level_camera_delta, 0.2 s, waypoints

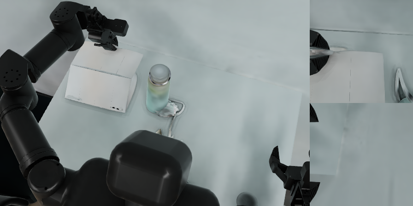R 411 1053 487, 7 25 96, 100 -2 -7, 94. L -158 1139 943, 29 93 21, -29 29 -91, 9. Camera 2011, 0 86 52, 100 0 0

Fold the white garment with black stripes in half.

L501513505500500500491
